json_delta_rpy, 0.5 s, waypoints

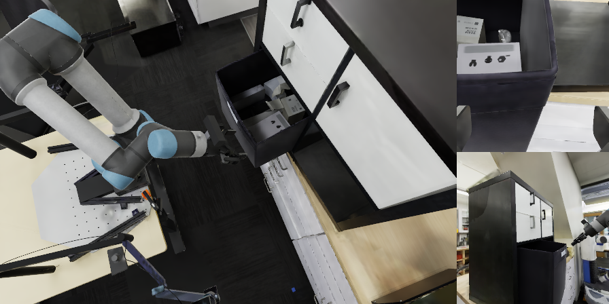R 433 -159 336, 79 -6 -61, 1 -99 11, 84. Camera 275 -468 1231, 12 31 -94, 93 -38 -1

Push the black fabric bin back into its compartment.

{"arm": {"position": {"x": -5.0, "y": 101.8, "z": -55.2}, "rotation": {"roll": 5.1, "pitch": -2.6, "yaw": 4.8}, "grip": 1.00}}
